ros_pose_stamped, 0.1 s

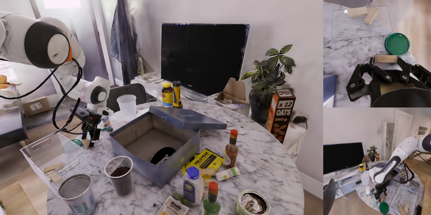R 440 364 12, -49 4 -87, 9 100 -1, 87. Camera 160 -420 578, 66 59 -47, 64 -77 -7
pose: {position: {x: 0.4396, y: 0.3643, z: 0.0116}, orientation: {x: -0.044, y: -0.966, z: -0.006, w: 0.256}}
gripper: {position: 0.0873}

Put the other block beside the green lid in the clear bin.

pose: {position: {x: 0.4410, y: 0.3675, z: 0.0091}, orientation: {x: -0.043, y: -0.965, z: -0.010, w: 0.258}}
gripper: {position: 0.0872}
